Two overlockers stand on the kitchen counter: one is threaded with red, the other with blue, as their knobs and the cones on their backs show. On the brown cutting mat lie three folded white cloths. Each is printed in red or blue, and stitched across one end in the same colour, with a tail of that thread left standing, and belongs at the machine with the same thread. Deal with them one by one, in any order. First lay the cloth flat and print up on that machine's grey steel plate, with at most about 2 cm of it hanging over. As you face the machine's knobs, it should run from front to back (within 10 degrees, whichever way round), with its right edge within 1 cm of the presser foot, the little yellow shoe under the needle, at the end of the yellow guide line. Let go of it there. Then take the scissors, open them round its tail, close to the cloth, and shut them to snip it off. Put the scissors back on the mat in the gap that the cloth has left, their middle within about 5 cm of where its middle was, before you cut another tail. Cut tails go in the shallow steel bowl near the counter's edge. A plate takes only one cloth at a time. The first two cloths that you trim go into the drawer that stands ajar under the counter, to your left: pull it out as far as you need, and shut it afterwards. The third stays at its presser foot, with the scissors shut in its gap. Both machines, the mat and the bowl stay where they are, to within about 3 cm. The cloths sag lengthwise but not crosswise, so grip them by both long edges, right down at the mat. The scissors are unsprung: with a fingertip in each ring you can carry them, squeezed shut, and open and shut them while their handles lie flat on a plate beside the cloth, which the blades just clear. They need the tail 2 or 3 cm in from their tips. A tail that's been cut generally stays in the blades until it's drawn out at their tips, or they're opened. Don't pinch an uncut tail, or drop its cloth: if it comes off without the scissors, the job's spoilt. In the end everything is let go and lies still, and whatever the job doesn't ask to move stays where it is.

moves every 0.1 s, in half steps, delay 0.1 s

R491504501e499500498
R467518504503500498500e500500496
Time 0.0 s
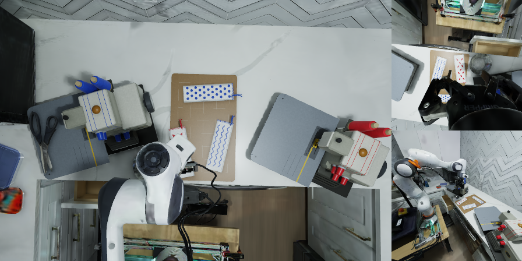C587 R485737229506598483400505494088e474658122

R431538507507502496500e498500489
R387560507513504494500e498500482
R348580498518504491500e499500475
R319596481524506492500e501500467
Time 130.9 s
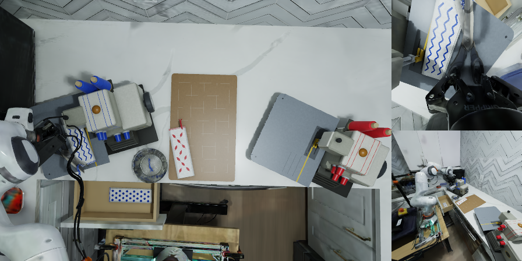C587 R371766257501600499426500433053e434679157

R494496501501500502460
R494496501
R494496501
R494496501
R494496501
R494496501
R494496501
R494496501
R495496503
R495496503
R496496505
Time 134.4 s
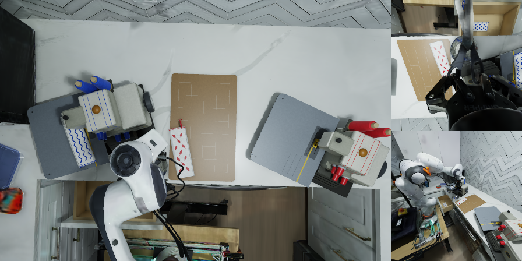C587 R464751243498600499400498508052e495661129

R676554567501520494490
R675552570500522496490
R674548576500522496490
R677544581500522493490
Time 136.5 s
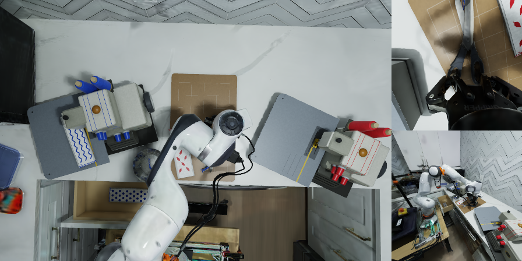C587 R526787264500600499409500540052e465676172

R509500511
R504500507
hold
hold
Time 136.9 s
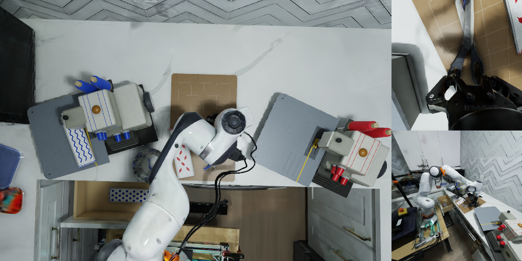C587 R528787266500600500408500539052e465677173

hold
R498500497
R498500497
R498500497
R498500497
R498500497
R498500497
R498500497
R498500497498500501514
R498500497498500501506
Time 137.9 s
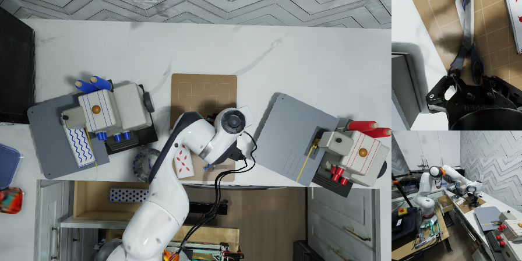C587 R528787266500600500408500539052e465678173

R498500497498500501506
hold
R499498498
R500496500
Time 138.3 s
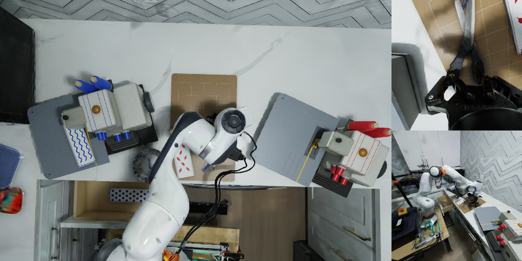C587 R527787266500600500408500539058e465678173

R500480500
R500466500
R501440497
R500420493500502500500
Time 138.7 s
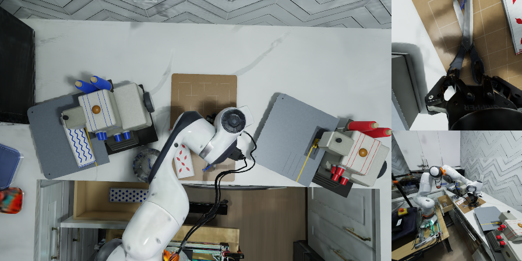C587 R527786266499600500408500538058e465677173

R497408469496508500500
R488404446492516503500
R474420405485526507500
R462440375479536511500
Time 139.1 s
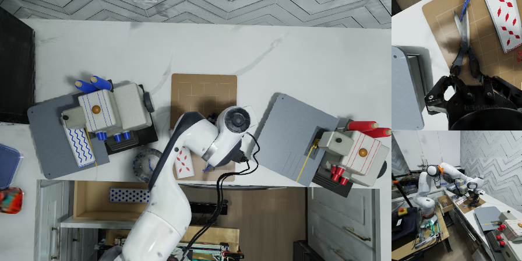C587 R527775263498600497409500542058e467673168

R454460354476540515500
R450472347477542516500
R452482362481536519500
R451486380486532518500
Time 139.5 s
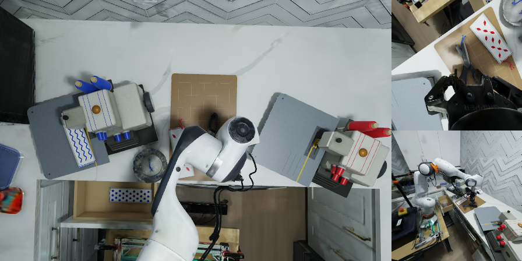C587 R524768245493599485419503558058e472666156

R457494411492524517500
R463498436495516515500
R469502461499510510500
R476504477499506506500e553496453
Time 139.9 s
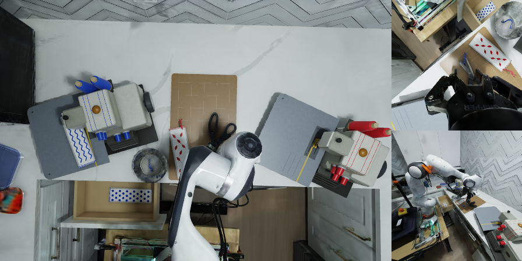C587 R521765233484597481426501567058e484661142

R481506488
R484506493
R489508493
R495508492
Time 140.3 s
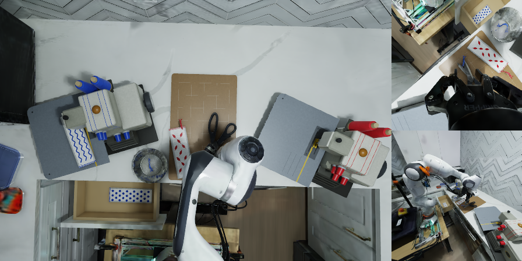C587 R519765232481597482427499568058e488661139

R496508493
R498504497
hold
hold
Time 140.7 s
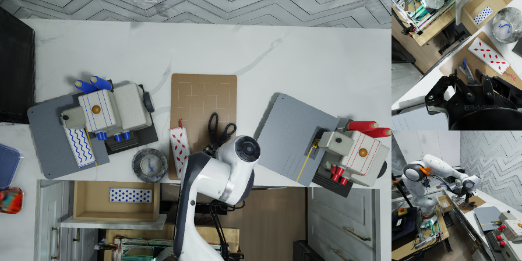C587 R518766231482596480427500568058e489661138

hold
R500500504
R502502503
R502502503
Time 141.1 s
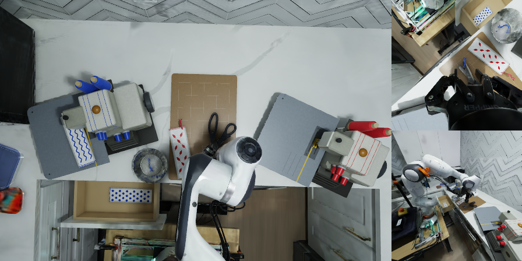C587 R518766231481596481427499569058e490661137

R502502503
R502502503
R502502503
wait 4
R494520494499504498478
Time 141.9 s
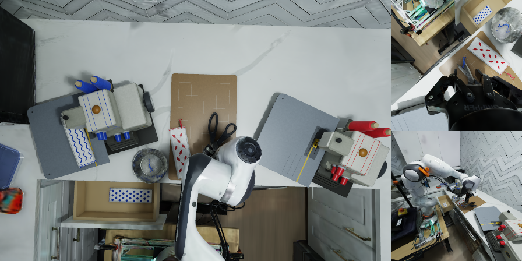C587 R518766231482597481427499569058e490661137

R488538489500508500478
R482558483500510500482
R477568479500510500492
R478566480501508502500
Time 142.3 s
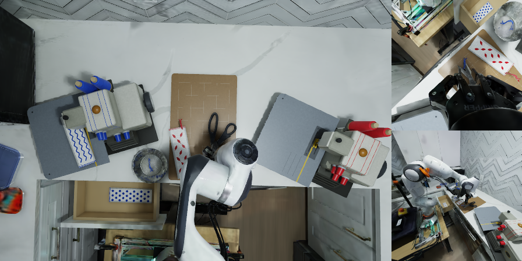C587 R517771230482597482430500571036e490661137

R479560485501506502500
R483546492
R485536495
R490522499
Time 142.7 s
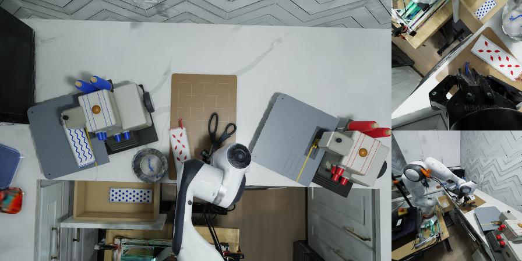C587 R515780227483597482431501572036e489661138

R494512501
R495504503
R496502505
R496500505501502506500
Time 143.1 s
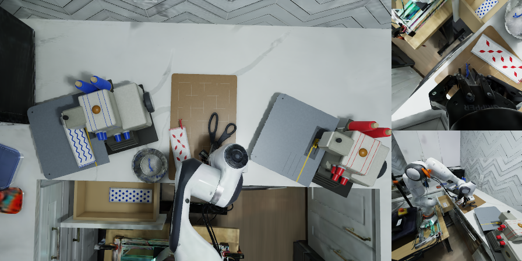C587 R514782227483597482432502573036e488661139

R498500504
hold
hold
R501496502
